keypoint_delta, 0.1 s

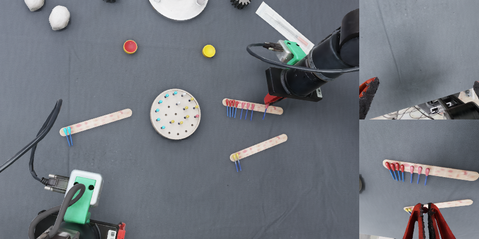R 342 643 106, -16 95 -26, 99 15 -4, 3. L 2 598 -102, 22 97 12, 96 -20 -20, 99. Camera 719, 24 97 10, 97 -24 0

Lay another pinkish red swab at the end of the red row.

R510530511504496486495494484
